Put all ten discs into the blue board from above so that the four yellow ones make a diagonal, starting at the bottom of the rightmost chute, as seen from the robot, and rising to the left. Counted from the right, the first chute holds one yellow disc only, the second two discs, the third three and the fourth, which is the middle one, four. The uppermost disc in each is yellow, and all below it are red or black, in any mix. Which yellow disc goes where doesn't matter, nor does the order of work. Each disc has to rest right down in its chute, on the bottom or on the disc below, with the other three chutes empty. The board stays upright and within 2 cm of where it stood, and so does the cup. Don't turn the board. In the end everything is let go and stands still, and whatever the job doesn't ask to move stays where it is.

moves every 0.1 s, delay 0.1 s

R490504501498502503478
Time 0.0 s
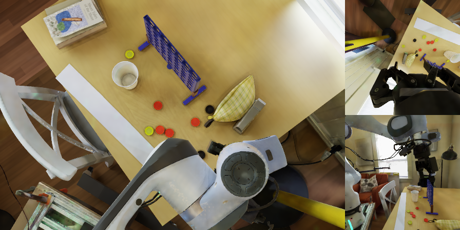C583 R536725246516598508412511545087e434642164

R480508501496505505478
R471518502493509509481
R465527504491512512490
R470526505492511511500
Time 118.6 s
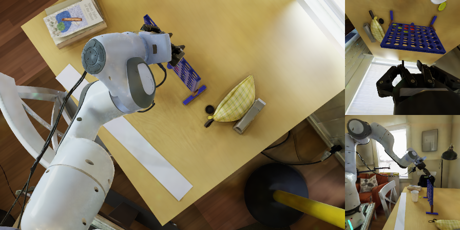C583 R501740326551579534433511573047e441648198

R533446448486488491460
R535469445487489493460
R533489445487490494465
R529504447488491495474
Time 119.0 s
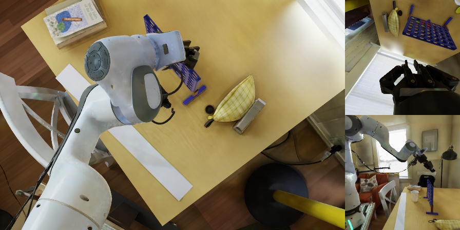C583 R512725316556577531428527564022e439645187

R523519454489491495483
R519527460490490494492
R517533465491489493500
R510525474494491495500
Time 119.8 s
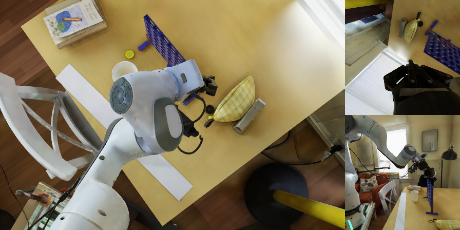C583 R524738298561575525425546547000e441644183

R507536489496494497500
R507538491495494496500
R507543491494493494500
R505535493496494496500
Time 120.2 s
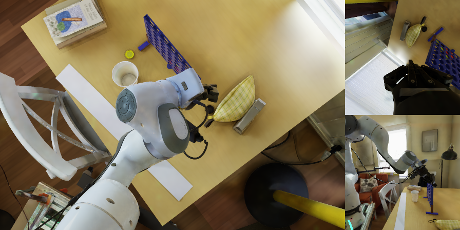C583 R527749294564573525424552539000e443645187

R505538494496495497500
R505539494497495497500
R506544494496494497500
R505535496497495498500
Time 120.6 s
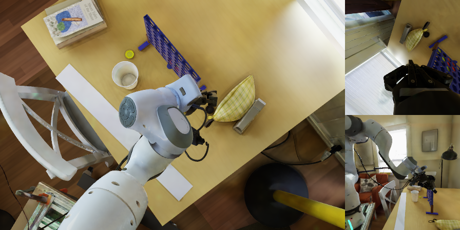C583 R528761292566571524425558532000e446647193

R505537498498496499500
R505538501499497499500
R506543501499497499500
R505535502
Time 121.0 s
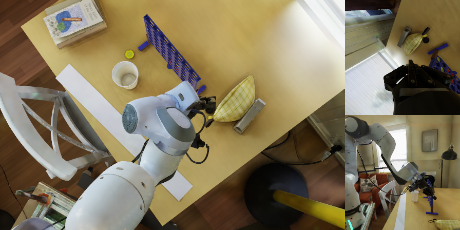C583 R529772290567570524426562527000e449650199

R505537502
R505539503
R505544503
R504536503
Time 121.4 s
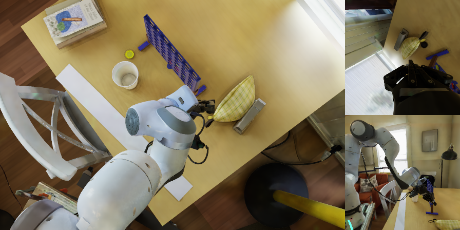C583 R530784289568570524426563526000e452655206

R504538504
R503538505
R502538505
R502530505
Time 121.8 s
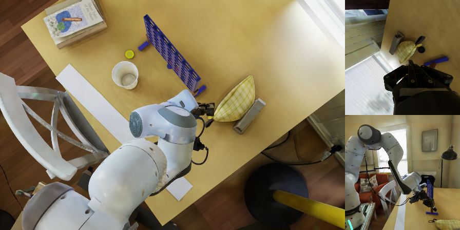C583 R530795288567570524426563525000e455660213

R502526505
R502521506
R502518505
R502516505
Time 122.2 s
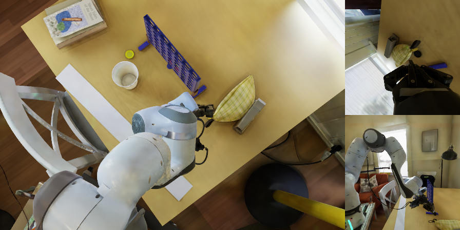C583 R530803288567571524425562525000e458664217

R502513504
R502511504
R502509504
R502508504
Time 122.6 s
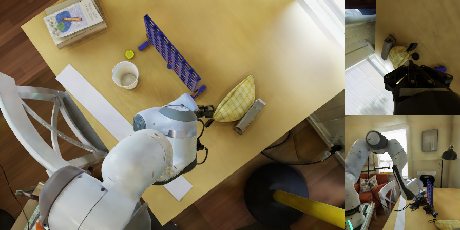C583 R530808289566571524425561525000e459667220

R502508504
R502507504
R502504504
R503502504
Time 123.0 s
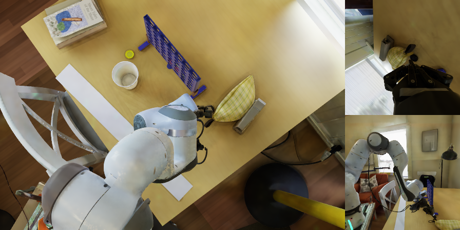C583 R530810289566571524425561525000e460669221

R503500504
R502499503
R502498503
R502498503
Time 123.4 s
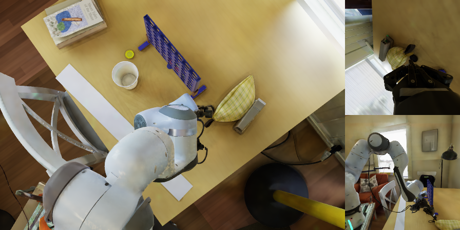C583 R530811289566571524425561525000e460669221

R501498502
hold
hold
hold
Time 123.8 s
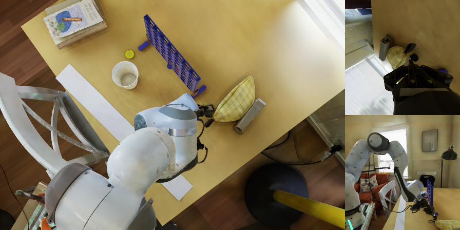C583 R531811290566570525425561526000e461669221

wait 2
R501504500
R501509500
R501512500
R501514500
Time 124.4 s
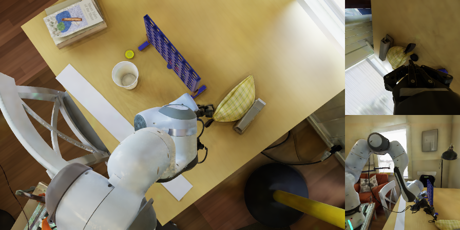C583 R531811290567570525425561526000e461670221

R501513500
R501512501
R500509501
R499506500
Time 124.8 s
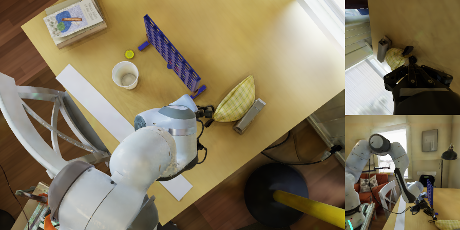C583 R531814289567570525426561526000e462671222

R494504499
R491503498
R484503495
R478503491
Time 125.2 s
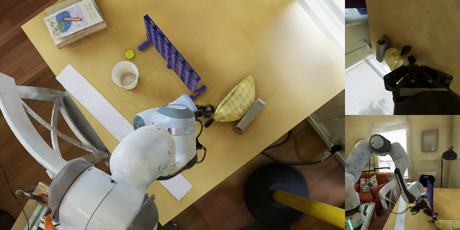C583 R530814290567570525425561526000e462671222

R471503488
R464503485
R460503483
R458503481
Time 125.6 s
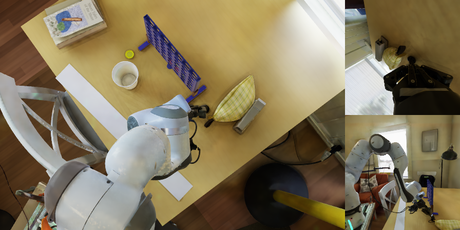C583 R525814290567569526426562527000e460670222

R459503479
R459503478
R460503478
R460503478
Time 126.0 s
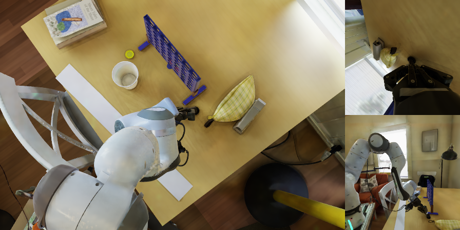C583 R515814288567569527426562526000e457667221

R460503477
R461503477
R464503477498502501500
R467503478498502501500
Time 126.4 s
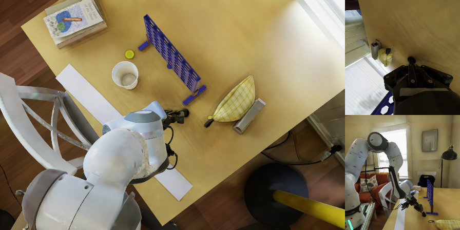C583 R506814286567569528426562525000e453665220

R472503479498503501500
R476503480497503502500
R483499482497503502500
R488495484497503502500
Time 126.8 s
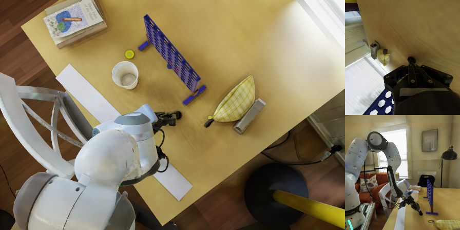C583 R500814284567569528426562526000e451664220

R491487485497502501500
R493480487498502501500
R494476489498501501540
R494474490497501501540
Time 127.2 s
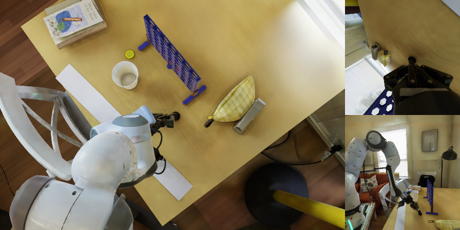C583 R499812283567569528426561527003e450662218

R494478490497501501540
R494482490496501501536
R493488490496500502527
R493493490496500502519
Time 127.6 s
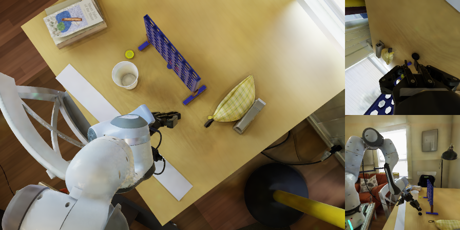C583 R499807282568568527427562528033e449659215

R493496491497500502510
R493497491497500502500
R493497491497500502500
R493497492497500502500
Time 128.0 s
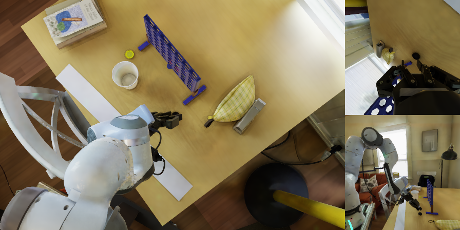C583 R499806282568568527427562527048e448658214

R494497493497500502500
R497497495
R500498497
R501499498
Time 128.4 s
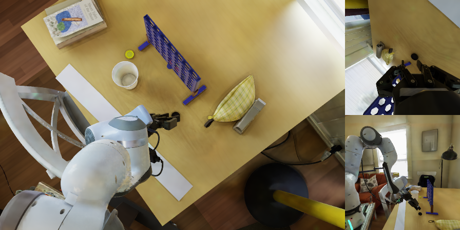C583 R497805280567570526426562526048e447657212

hold
hold
R500502501
R500502501
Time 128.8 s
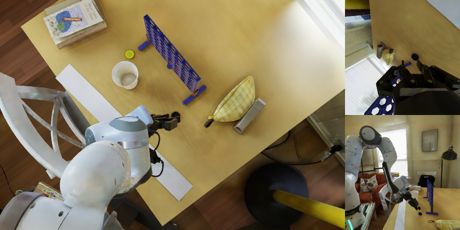C583 R497805280567570525426562526048e447657212

R501502501
R501502501
R501502501
R501502501
R501502501
R501502501497498499518
R501503502495495499518
R502504503489489497516
R502505504485485496507
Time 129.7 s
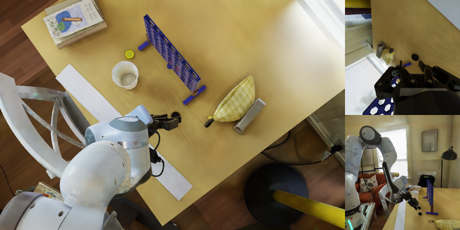C583 R497805280567570525426563521063e447657212

R503506505482483495500
R503507506481482495500
R502508506480481494500
R502509506480481494500
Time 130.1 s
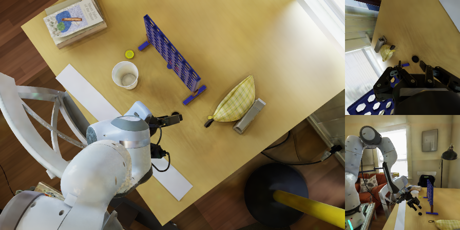C583 R498805280566571524427569497066e447657212

R502510506480481495500
R502510506480481495500
R502510506480481495500
R502510505480480494500
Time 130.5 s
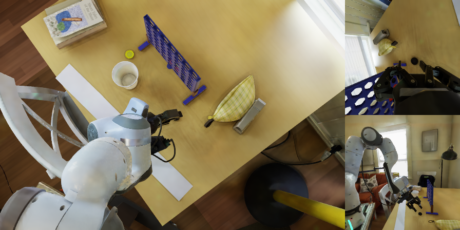C583 R498807280566572522434569470066e447658214

R502510505480480494500
R502510505480481495500
R502510505480481495500
R502510506480481495500
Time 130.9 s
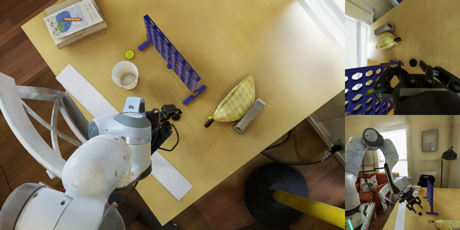C583 R499809280566572520447564444066e447659216

R501510506480481494500
R501511505480481494500
R501511505480481494500
R503510505480481494500
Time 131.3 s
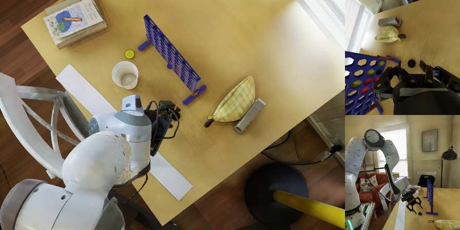C583 R499810281566573518463552423066e447660218

R504509505480481494500
R504509505481481493500
R503509504481481493500
R503509504480481493500
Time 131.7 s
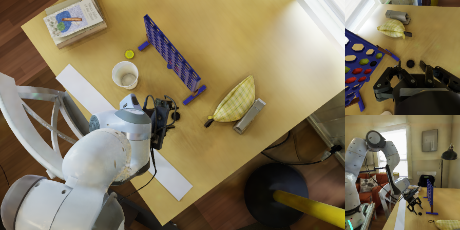C583 R499812281566573517482537409066e446662219

R503509504480481492500
R504508504480481492500
R505508504482482492500
R505507503483484492500
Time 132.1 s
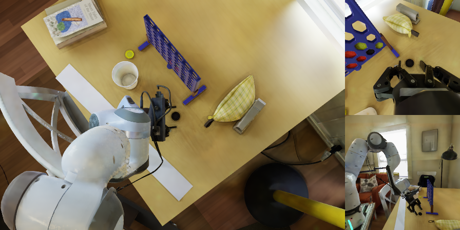C583 R498814281566573515503518402066e446663221

R505507503486487493500
R504506503489490494500
R504505503493494495500
R504504503496498496500
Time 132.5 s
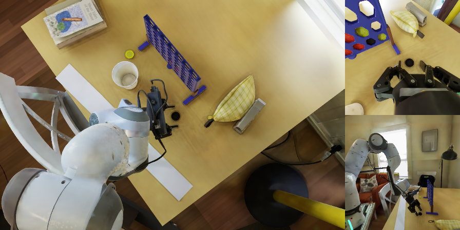C583 R499816282567573515517504402066e445665223

R505503502498500497500
R505502502499500497500
R504502502
R503502502
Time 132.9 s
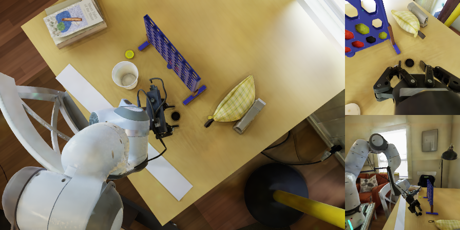C583 R499816282568572514519501402066e445665224

R501502502
R500501502
hold
hold
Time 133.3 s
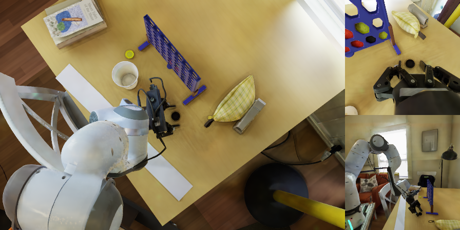C583 R500817282569571514519500402066e445666225

hold
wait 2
R499499499501501500460
R499499499501501500460
R499499499501501500460
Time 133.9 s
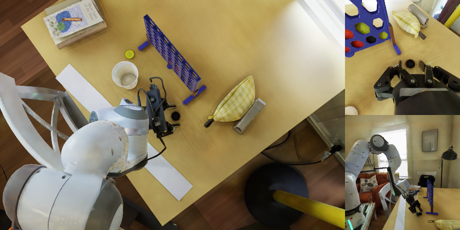C583 R500816282569571514519500402058e445666225

R499500498501500501464
R499501496500500501473
R499502496500500501482
R499502495500500501487
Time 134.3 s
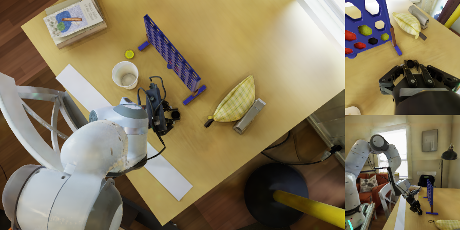C583 R500816283570570514519501402031e445666225

R499502495500500501487
R499498495500500501487
R499494496
R499487498503504502490
R499480501506507503490
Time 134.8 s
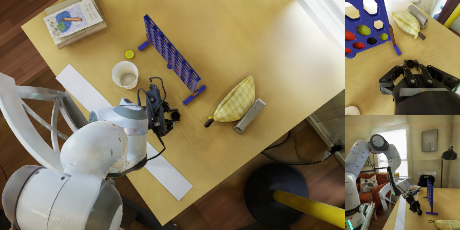C583 R500816282569571514518501402031e445666224

R498471505510513506490
R497465509514517507490
R496462511517519508490
R495461512518520509490
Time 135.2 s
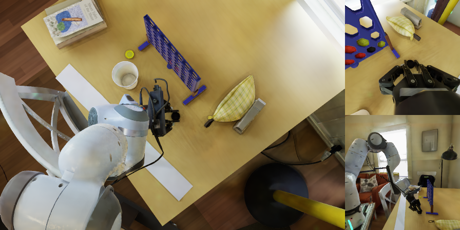C583 R500811282569572511505510401031e445663221

R494463512519520510490
R494464513519520510490
R493465514519520509490
R493465514519520509490
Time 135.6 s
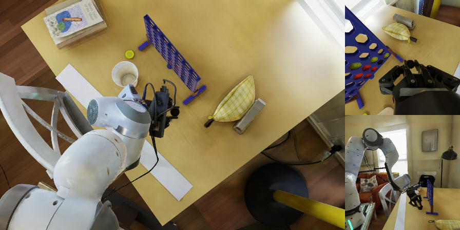C583 R499803284565575509482527405031e444658215

R492465515519520509490
R492466516519520510490
R493466517519520510490
R493466517519520509490
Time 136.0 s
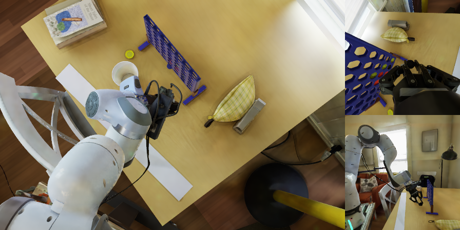C583 R498795288562578509461540417031e444654210

R494466518519520509490
R493466519519520509490
R493466520519520509490
R494466521519520509490
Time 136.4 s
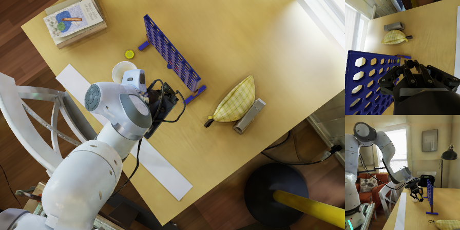C583 R496788291557581509441549436031e443652205

R495466523520520509490
R495467524520520508490
R496467525520520508490
R495467525519520508490
